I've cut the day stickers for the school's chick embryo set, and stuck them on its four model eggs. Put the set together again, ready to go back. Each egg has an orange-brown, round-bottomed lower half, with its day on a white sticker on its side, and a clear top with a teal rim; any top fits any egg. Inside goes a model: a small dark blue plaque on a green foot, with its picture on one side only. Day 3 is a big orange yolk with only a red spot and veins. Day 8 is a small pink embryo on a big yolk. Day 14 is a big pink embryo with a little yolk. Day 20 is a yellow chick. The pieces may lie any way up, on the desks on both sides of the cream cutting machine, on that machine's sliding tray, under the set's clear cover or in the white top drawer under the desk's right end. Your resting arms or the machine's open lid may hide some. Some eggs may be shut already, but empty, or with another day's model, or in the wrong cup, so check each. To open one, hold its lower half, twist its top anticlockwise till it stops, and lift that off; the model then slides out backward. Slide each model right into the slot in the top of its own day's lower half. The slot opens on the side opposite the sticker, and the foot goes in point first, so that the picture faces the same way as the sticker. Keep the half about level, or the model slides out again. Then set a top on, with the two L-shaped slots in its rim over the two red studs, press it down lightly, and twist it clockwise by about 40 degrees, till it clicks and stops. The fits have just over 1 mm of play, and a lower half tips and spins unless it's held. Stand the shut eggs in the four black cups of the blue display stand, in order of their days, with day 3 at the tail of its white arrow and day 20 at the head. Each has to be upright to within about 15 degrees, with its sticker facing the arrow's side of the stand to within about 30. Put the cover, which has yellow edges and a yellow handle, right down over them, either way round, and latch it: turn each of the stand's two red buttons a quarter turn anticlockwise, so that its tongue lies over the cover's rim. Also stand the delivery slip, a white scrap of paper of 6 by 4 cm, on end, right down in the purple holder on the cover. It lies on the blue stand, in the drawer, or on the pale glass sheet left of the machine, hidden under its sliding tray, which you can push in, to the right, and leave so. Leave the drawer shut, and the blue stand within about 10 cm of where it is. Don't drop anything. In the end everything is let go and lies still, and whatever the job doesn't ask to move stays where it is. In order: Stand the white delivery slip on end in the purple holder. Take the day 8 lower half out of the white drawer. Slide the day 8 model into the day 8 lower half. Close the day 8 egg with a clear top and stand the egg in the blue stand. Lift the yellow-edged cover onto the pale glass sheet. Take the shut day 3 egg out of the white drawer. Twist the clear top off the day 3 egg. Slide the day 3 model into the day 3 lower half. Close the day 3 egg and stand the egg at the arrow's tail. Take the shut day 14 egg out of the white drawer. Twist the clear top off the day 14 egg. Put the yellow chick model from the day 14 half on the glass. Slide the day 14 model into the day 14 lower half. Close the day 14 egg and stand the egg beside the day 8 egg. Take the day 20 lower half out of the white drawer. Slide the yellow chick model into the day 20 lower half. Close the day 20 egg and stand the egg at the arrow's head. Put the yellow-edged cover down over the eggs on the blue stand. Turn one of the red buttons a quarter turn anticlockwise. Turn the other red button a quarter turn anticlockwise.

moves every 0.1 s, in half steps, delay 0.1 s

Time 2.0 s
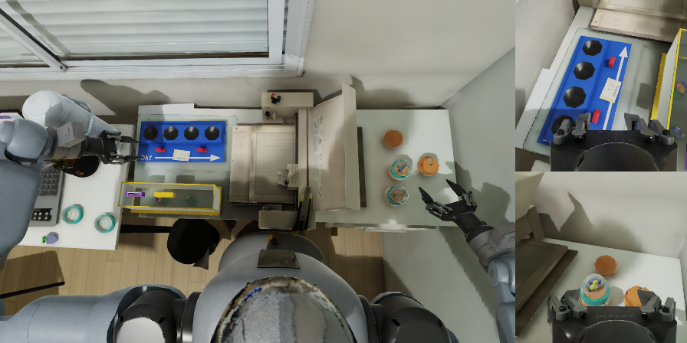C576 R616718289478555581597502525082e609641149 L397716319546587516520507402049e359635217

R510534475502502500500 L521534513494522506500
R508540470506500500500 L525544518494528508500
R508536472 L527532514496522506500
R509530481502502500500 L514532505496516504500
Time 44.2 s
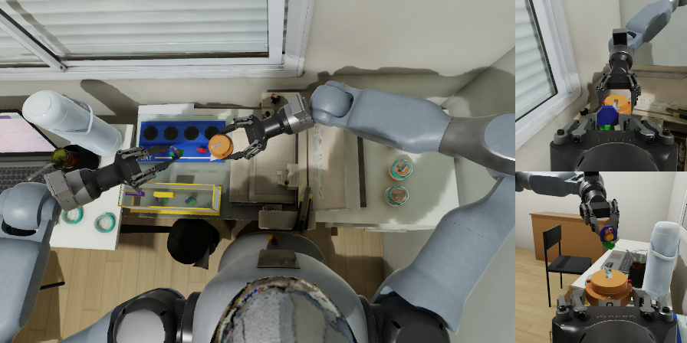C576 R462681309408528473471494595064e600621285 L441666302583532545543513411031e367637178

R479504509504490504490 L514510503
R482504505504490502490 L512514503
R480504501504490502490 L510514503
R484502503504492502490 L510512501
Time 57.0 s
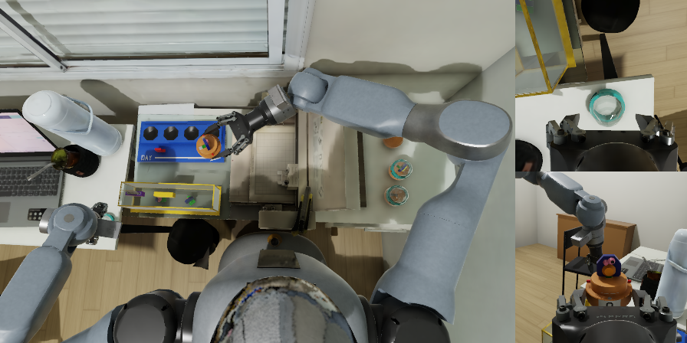C576 R454684310412526461457489589064e587626293 L359736263466594506481500402080e368632177

L496512500500498500500
L494512502500496500500
L494512502
L496512502500496500500
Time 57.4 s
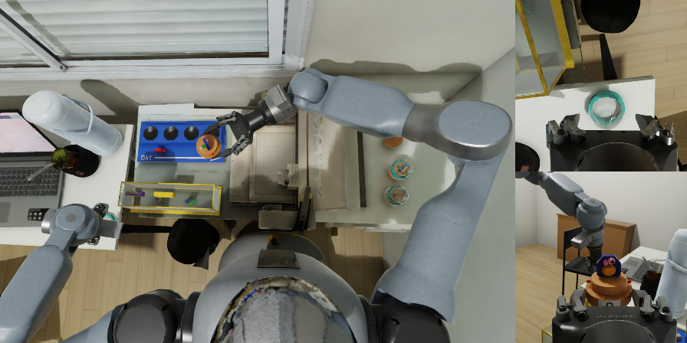C576 R454684310412526461457489589064e587626293 L359738263466594506482499402080e367632177

L496512502
L496512504500496500500e498512504
L496512502e498512504
L496508504
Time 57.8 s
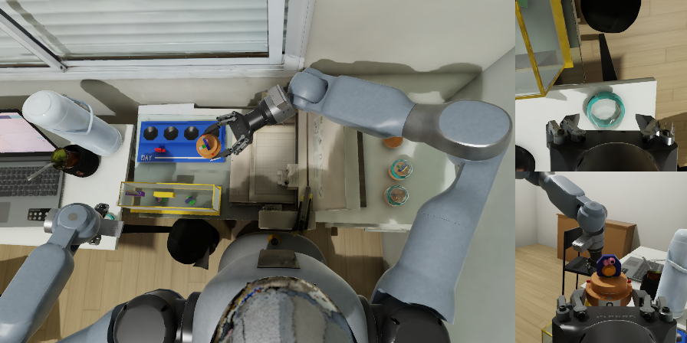C576 R454684310412526461457489589064e587626293 L358740263466594504484499401080e367633179

L496508504
L494510506
L494512504
L494512504
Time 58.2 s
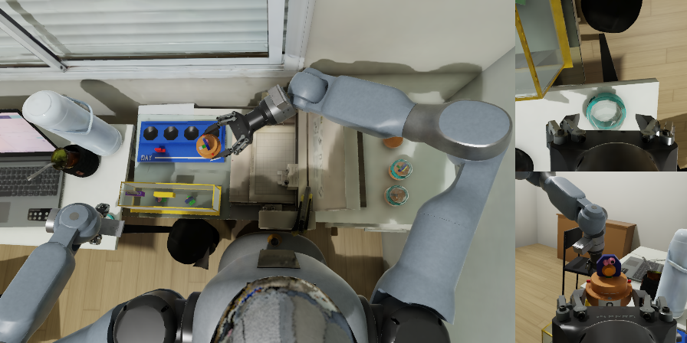C576 R454684310412526461457489589064e587626293 L358742263466594505484499401080e366633179

L494512504
L494510504
L494510502
L496508502
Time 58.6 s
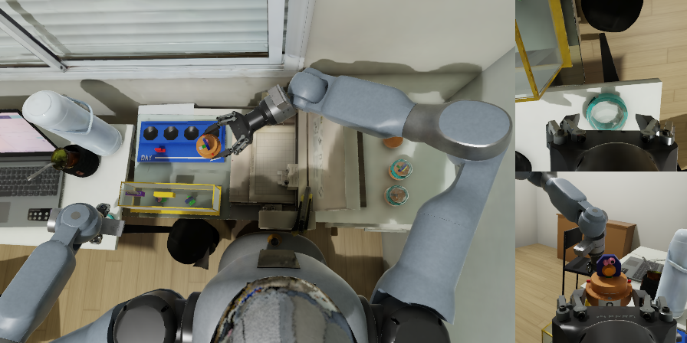C576 R454684310412526461457489589064e587626293 L357745264466594505485499401080e366633181

L494508502
L494510502
L494512502
L494512502
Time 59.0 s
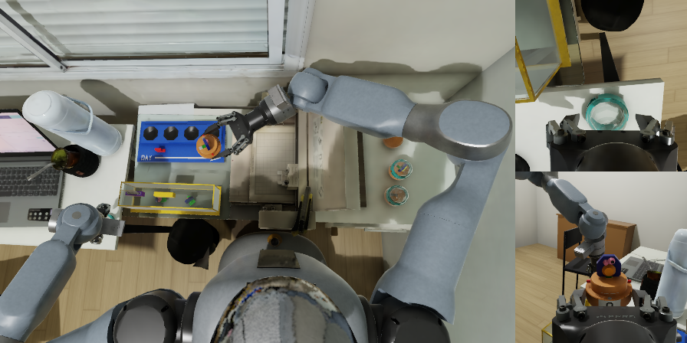C576 R454684310412526461457489589064e587626293 L356746264466594505485499401080e365634181

L494512502e500510502
L494512502e500510502
L494510504
L494506504
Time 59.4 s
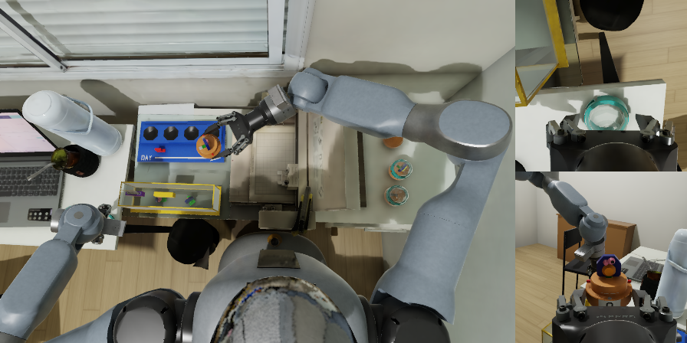C576 R454684310412526461457489589064e587626293 L355749263466594504485499401080e365635182

L498502504
L500500504
L500500506
L500500506
L498498506
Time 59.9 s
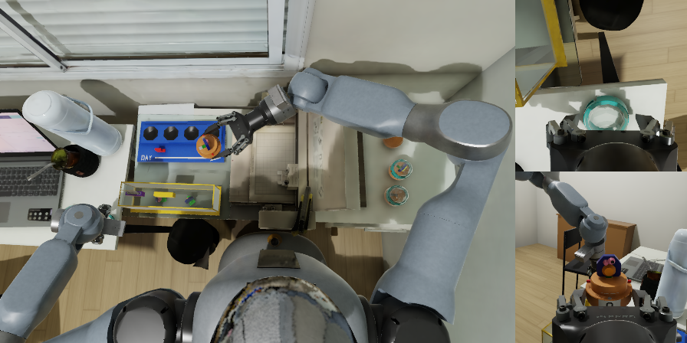C576 R454684310412526461457489589064e587626293 L355750263466594504485499401080e365635183

L498500502
hold
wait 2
L500500500500500500460
L500500500500498500460
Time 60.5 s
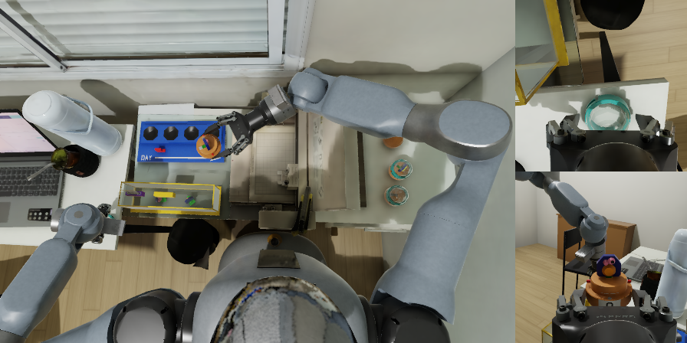C576 R454684310412526461457489589064e587626293 L355750264466594505485499401076e365635183

L500500500500500500460
L502500500500500500460
L500500500500500500460
L500500500500500500460
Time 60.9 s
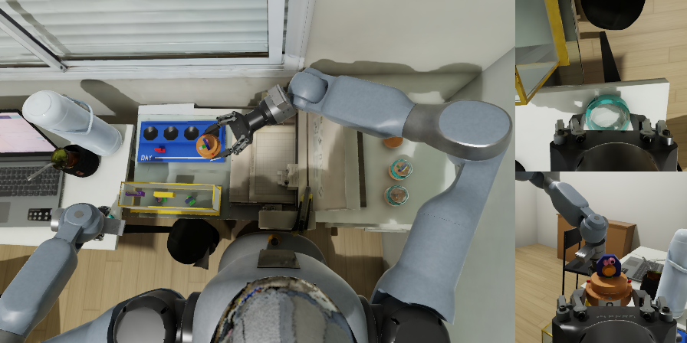C576 R454684310412526461457489589064e587626293 L355750264466594505485499401064e365635183

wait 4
R497502514504506498490 L502470504
R492506528506512496490 L504440508
R497504522506510496490 L503444514
R499504518504510496490 L510462537502498500490
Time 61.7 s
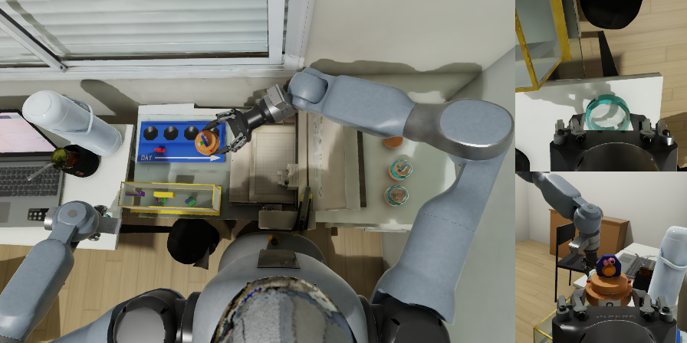C576 R453684313410529466462486591064e588625292 L355742265466594504485499401064e365635183

R499504520506512496490 L513468555498496500490
R497504520506512498490 L513462575498498502490
R499502512504508498490 L505474548e483490553
R499504512504510498490 L507482551e485488555
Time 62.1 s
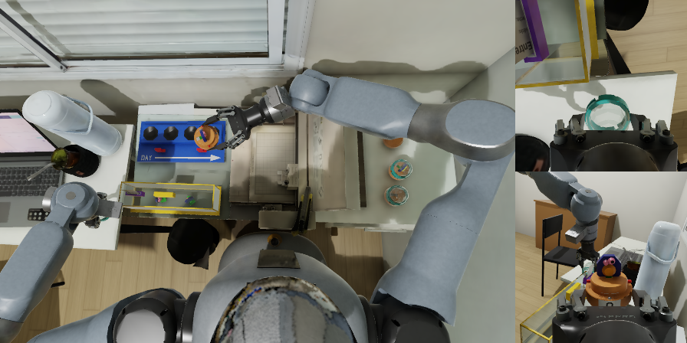C576 R452685317409531474468484593064e589623292 L357737274466594502486497401064e362636191

R499502518504514498490 L509484557498496502490
R499504516504514498490 L512480573
R499502510504510498490 L507486553500496500490
R499502510504510498490 L507486551
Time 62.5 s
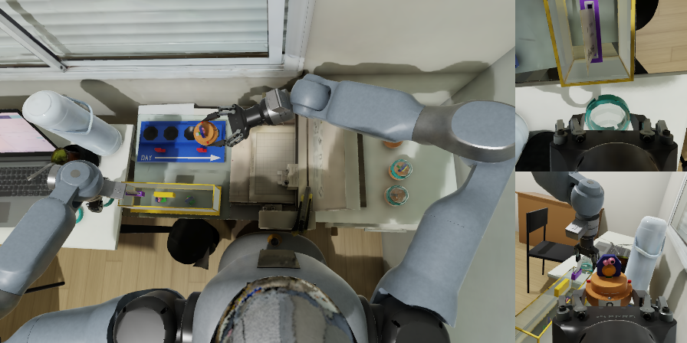C576 R451686321407533483476481595064e590622291 L360734285465594500488496401064e359635204

R499502514504514498490 L512484561498494500490
R499504516506516498490 L515480577
R500502508504510500490 L509486555
R500502506502510500490 L513480547500496500490
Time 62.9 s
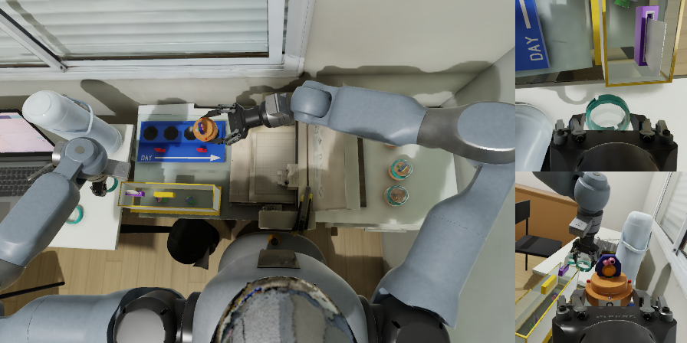C576 R451686324406534493485478596064e592621290 L363731297465594499490495401064e359635217

R499504512504514500490 L523470551500494500490
R497504512506516498490 L530462568502494500490
R498502506504510498490 L519474543
R498500506504510500490 L524468534502496498490
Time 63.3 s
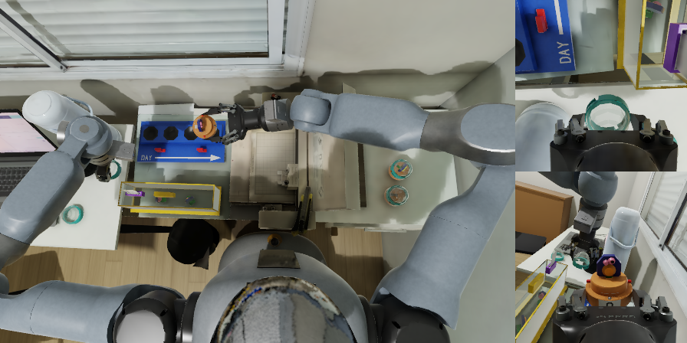C576 R450687326406534503494476597064e593620289 L368726307465594497493494400064e359634228

R499502512504516500490 L534456530
R499504510504516500490 L542442541504496500490
R498502504502510500490 L526458528
R498502506504512500490 L527460516504496500490
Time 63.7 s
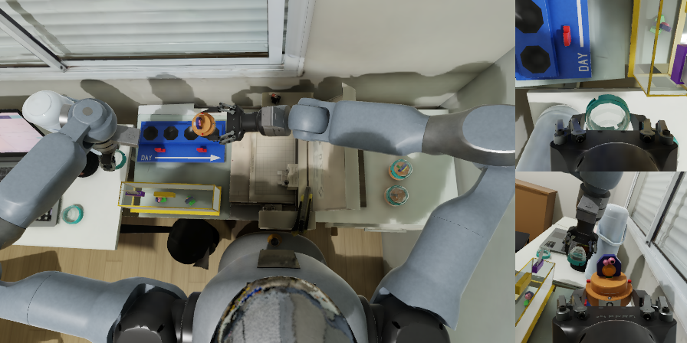C576 R449687329407534513503473596064e594620289 L375718313466594497495495400064e361626236

R497502510504516500490 L538454506502494498490
R498504506504516500490 L547438511504496498490
R498504504502512500490e504514500 L532456508
R498504502502512500490e502516500 L532458500504498498490
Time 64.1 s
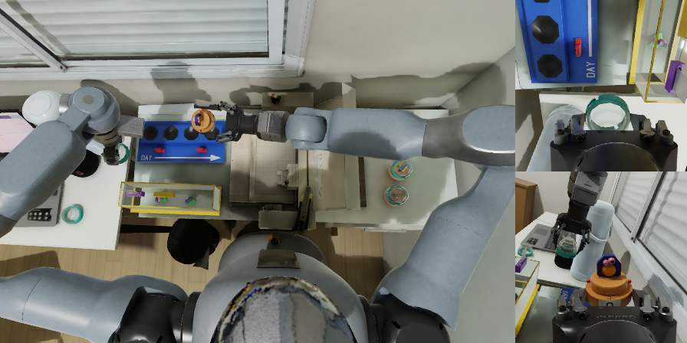C576 R449688331409534524514470594064e593620289 L382709314468595498498497400064e364616239

R497500510504516502490 L543454491504494496490
R497502510506518502490 L550440495506496496490
R496502502504512502490 L534458496
R494502498504512502490 L534460498506496498490
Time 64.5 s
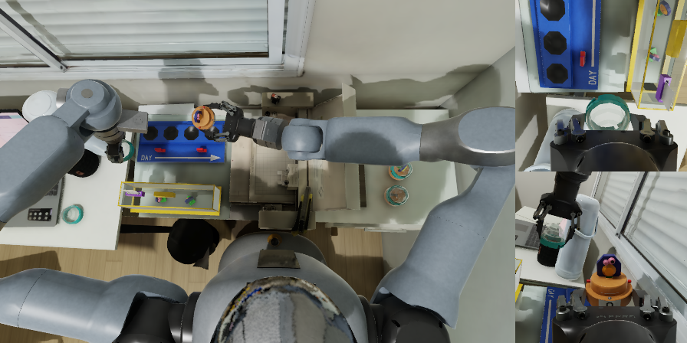C576 R449688334412532536525467591064e593623289 L390700314470595499501500400064e366608239

R496500508504518500490 L544454495506494496490e516454495
R494504506504518500490 L552444497508496496490e520448493
R494500502504512502490 L532460500506496498490
R496504502504514502490 L536464502506496496490
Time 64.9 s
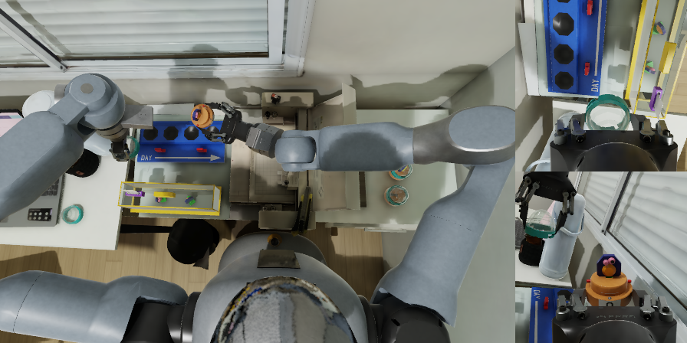C576 R448688336417530547536465586064e590625291 L398691313472596502505504400064e370598238

R496502508504518502490 L548458503506494494490
R494502504504520502490 L548442509510494499490e583370483
R496500504504514502490 L528462504506496500490e557420485
R494502500504512502490 L532466508508496498490
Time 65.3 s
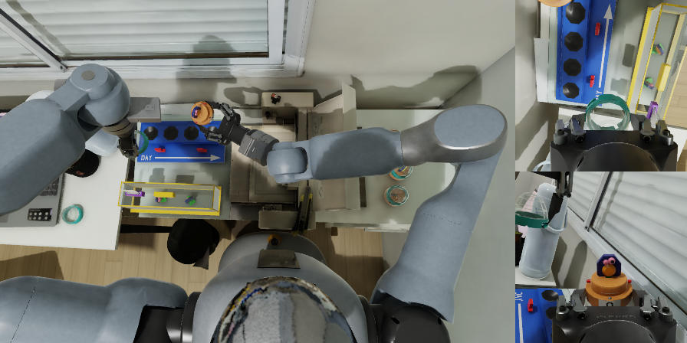C576 R448689339423527558547462580064e586628293 L408682314476597506509508401064e381580237

R498502508504516500490 L549466511508494494490
R494502504504518500490 L557456518510494495490
R496500504504512502490 L535470512506494496490
R494502502502512502490 L535474520508494496490e548460495
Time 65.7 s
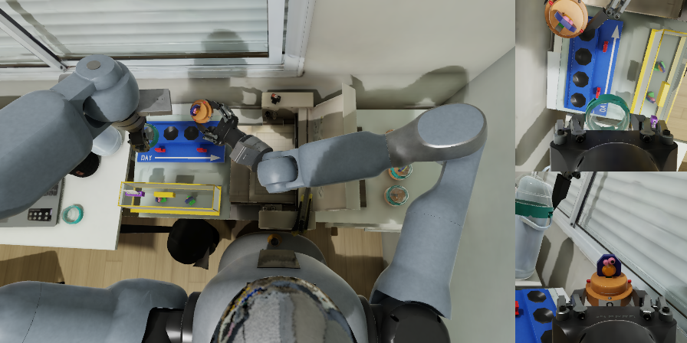C576 R448689340431525568556460572064e581632295 L417676316479597510513513402064e391570235

R500500508504516502490 L548472529510492493490e558456500
R494500506504516502490 L556466535512494493490
R498504506502512500490 L536476526508494496490
Re494518502 L542484529508494494490e548474507
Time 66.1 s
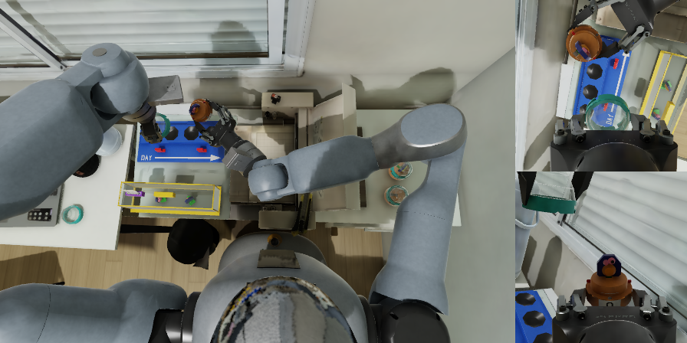C576 R448689342438522575564459565064e576636297 L427671321483597515519519403064e400563235

Re502512498 L554488535510492493490e555472511
L556486539510492493490
R502498502 L538490528508496494490
R502498502 L534512530506496494490e539488518
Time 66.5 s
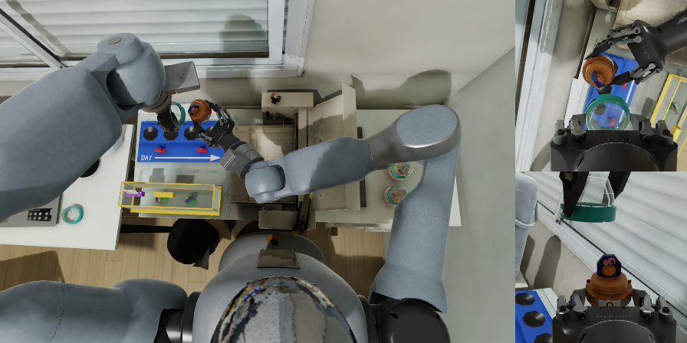C576 R447689342439523576564459565064e575637297 L437668327487597521524524406064e409559238

L534530530506494494490e546488529
L526536528504496498490
L521530519504496496490
L517518513e539490512
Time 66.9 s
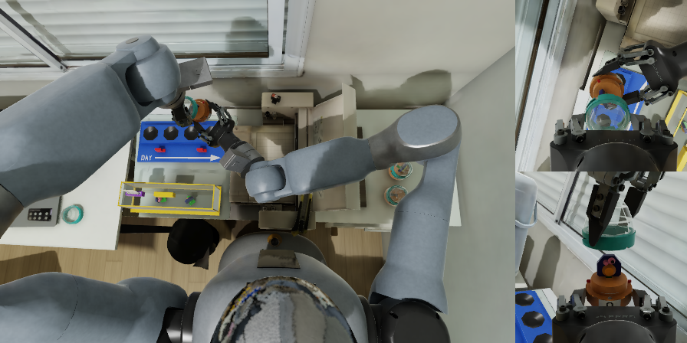C576 R447689342439522576565459564064e575638297 L443673333490596525528527408064e415557242

L511518509e554484507
L502518508
L502518508
L504516506e540492508
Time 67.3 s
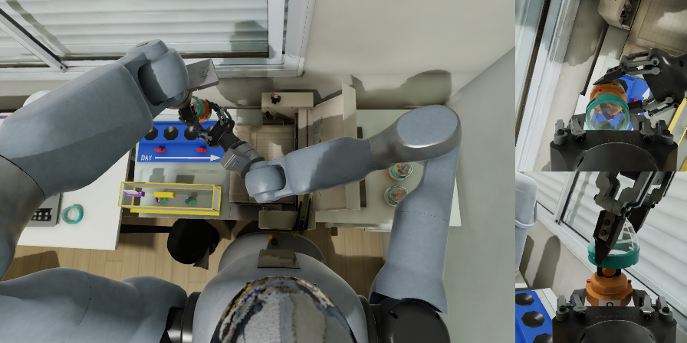C576 R447689342439522576565459564064e575638297 L445677335490596526529527408064e422556245

L506512506e548490507
L500508506
L500510508
L502512506
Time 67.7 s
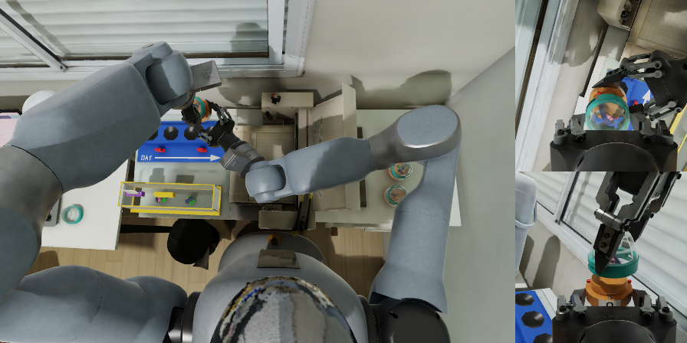C576 R447689342439522576565459564064e575638297 L446679336490596526529527408064e427555246

L504508504e518498507
L502504504e518498503
L498500504
L498500502
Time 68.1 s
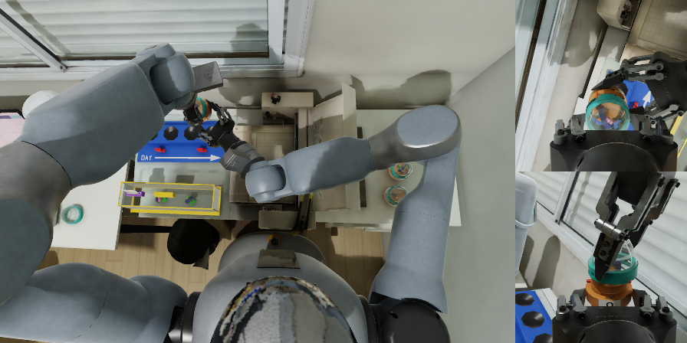C576 R447689342439522576565459564064e575638297 L446681336491596525529527408064e429555247

hold
hold
L500504500498498498490
L500510498494496496490
L498512498492496494490
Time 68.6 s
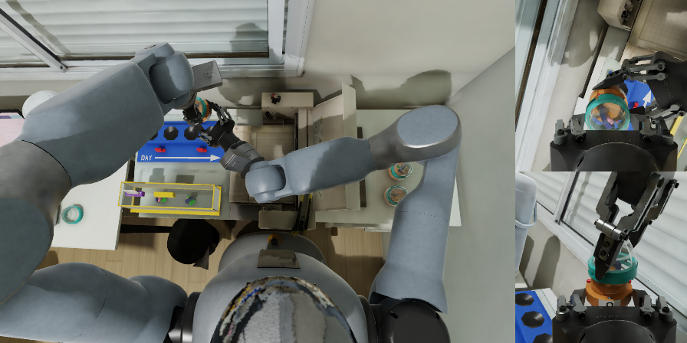C576 R447689342439522576565459564064e575638297 L446681336491597525530526408064e429555248

L500512502496498496490
L500510506
L502510504
L504510504
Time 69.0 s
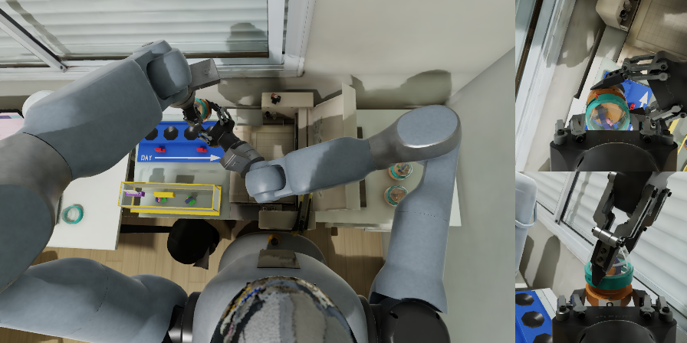C576 R447689342439522576565459564064e575638297 L446683336493597522531523408064e428556250

L506512504
L506512504
L506510504
L506510504
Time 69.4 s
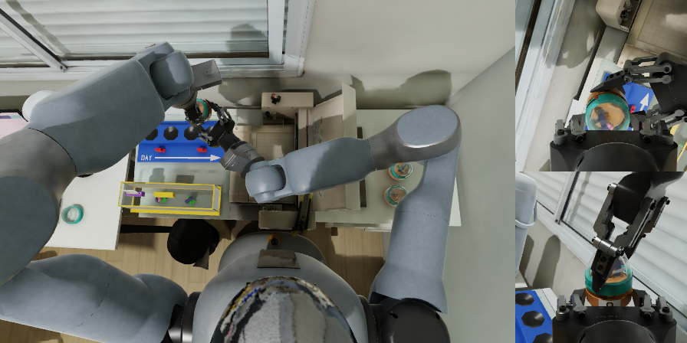C576 R447689342439522576565459564064e575638297 L447686337493597522532523408064e428557252

L504510504
L504506502
L502504500
hold
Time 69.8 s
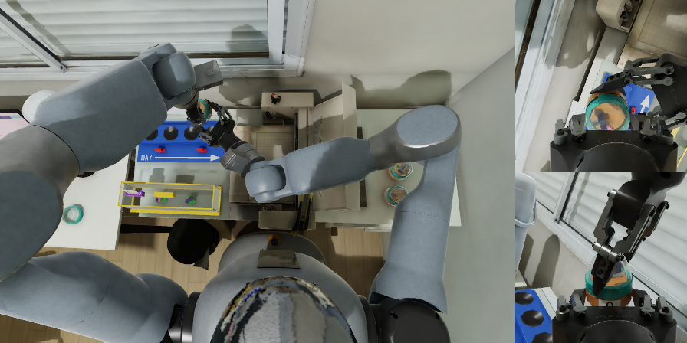C576 R448690342439523576565459564064e576638297 L447687337493597522532523408064e429557253

hold
L500502500504514504490
L500500502507528510490
R498496498 L500500500509532513490
L500500500509532513490
L498500500509534513490e473502490
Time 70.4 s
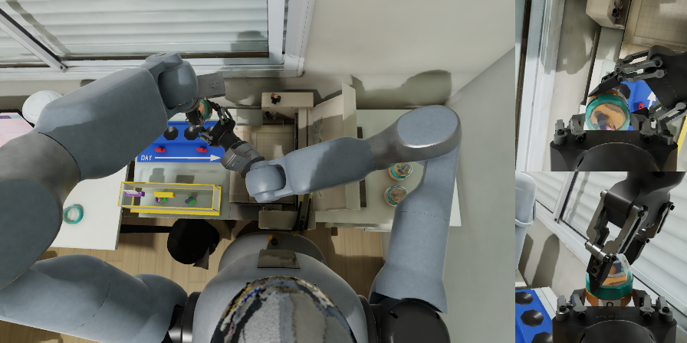C576 R448690342439523576565459564064e576638297 L447687338491596528513529405064e429557251

L498500500509534513490e463504490
L500500500509532511490
L500500500509532513490
L498500500509532513490
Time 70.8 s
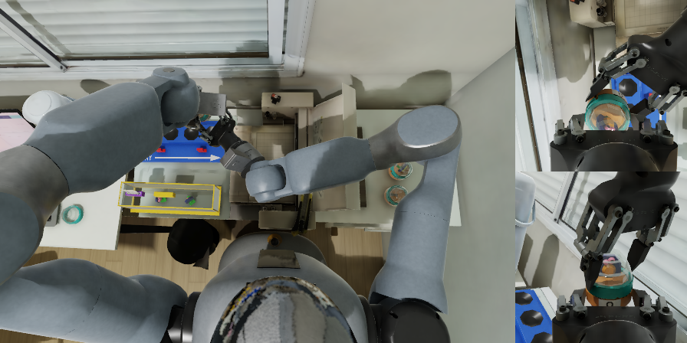C576 R448690342439523576565459564064e576638297 L447687338491593537487535407064e424557249

R496498498 L498500500509534513490e462508492
R496498498 L498500500507534512490e454512493
R496500496 L498502500507532510490
R496500496 L498502498506518506490
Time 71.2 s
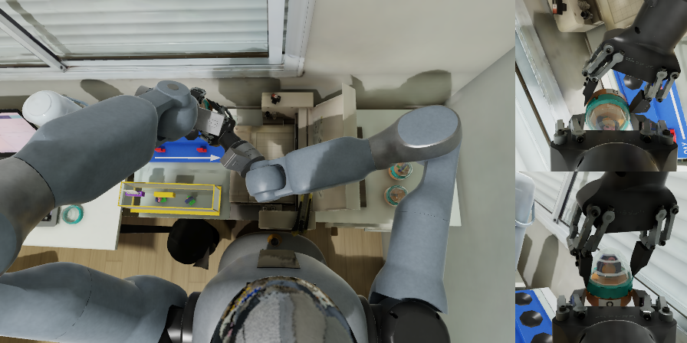C576 R448689343439522576565459564064e576638297 L448686339493589545459539418064e420557247

R496500496 L498502496
R498502498
R498502498
hold
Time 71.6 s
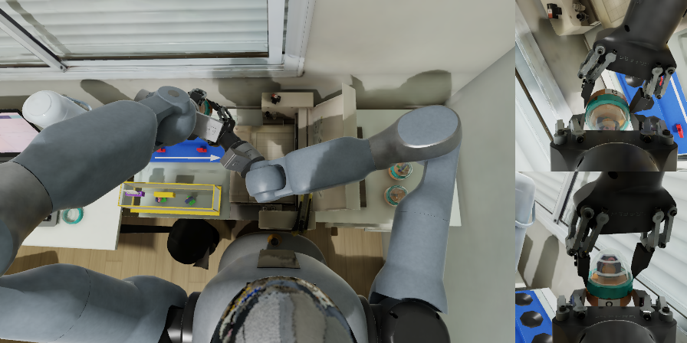C576 R448689342439522576565459564064e576638297 L447686339494588546457539419064e420557246

R498500498500498500517
R498500498500498500517
R500502500500500500515
R508510504500502498506
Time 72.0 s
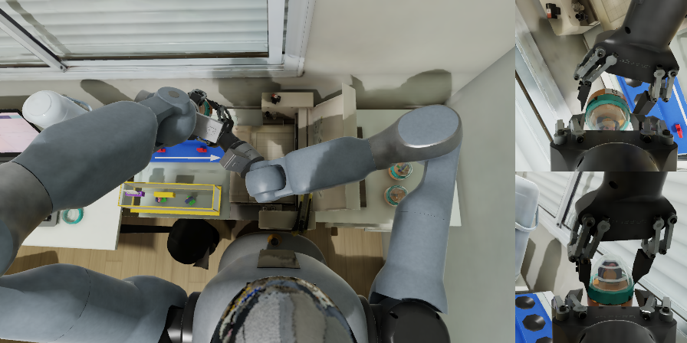C576 R446688341438521575564459565076e576637297 L447687338493588546457539419064e420557246

R508510504
R506508504
R504504504
R504504502
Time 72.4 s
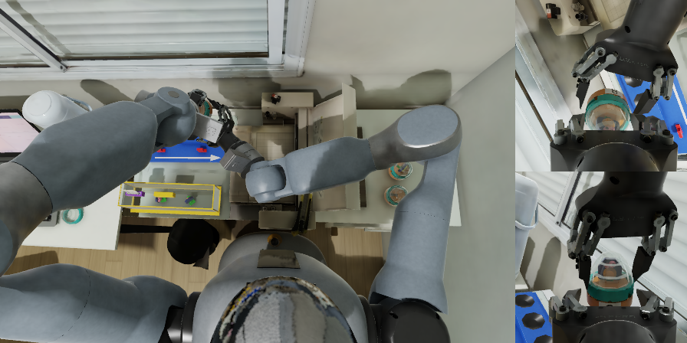C576 R447689342438522575564459565079e576637297 L447687338493588546457539419064e419557246

R504502502
R521492481
R538480460
R528482462
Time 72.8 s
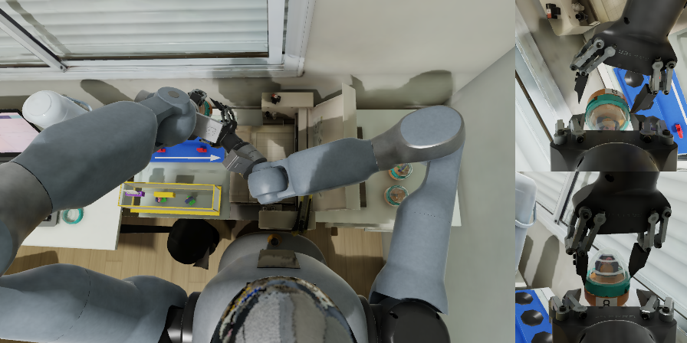C576 R450688340439522576565458564079e578637297 L447687338494588546457539419064e419557246

R528468474498496500500 L496500502
R537452482498494500500 L494502502500502502490e480510505
R545438483498494500500 L490506501498504502490e476510507
R527460484 L494506500
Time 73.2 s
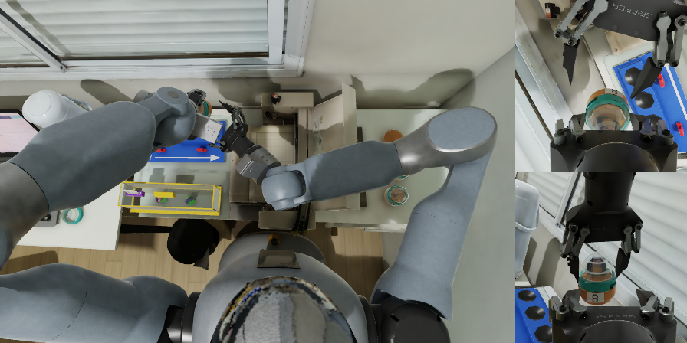C576 R458682336437523574563459566079e587631293 L447687338494588546455539419064e418558247

R527456488498496500500 L484508505498504504490
R535450488498494500500 L472514506498508506490
R544430495500494500500 L466520504498510506490
R527456492 L476514503498506504490
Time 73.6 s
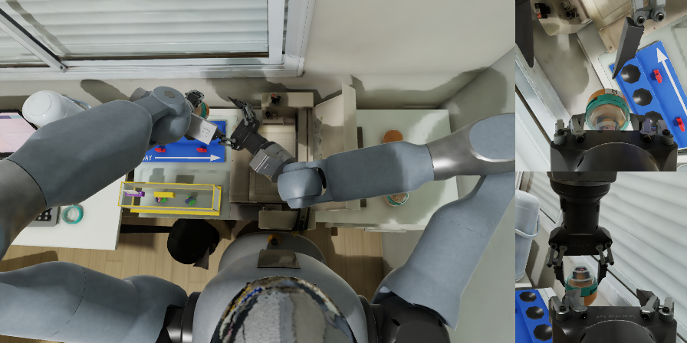C576 R465673334435525572561460569079e598624286 L444689339494589545450537422064e416559248

R526452496500498500500 L476512503498506504490
R533448492496496500500 L472514506498508506490e484510507
R542430497498496502500 L466518506498510506490e481512509
R526452496 L478512503498506502490
